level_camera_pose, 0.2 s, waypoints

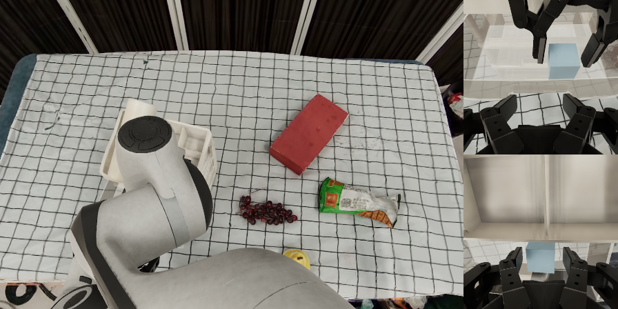R -172 680 127, -17 97 -15, 95 12 -29, 52. L -218 709 82, 18 73 66, 96 0 -26, 62. Camera 849, -1 93 38, 100 1 0
R457670282483597485595512471052 L446677270518573566596500474062

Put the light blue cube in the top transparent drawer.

R457669282483597484595512471052
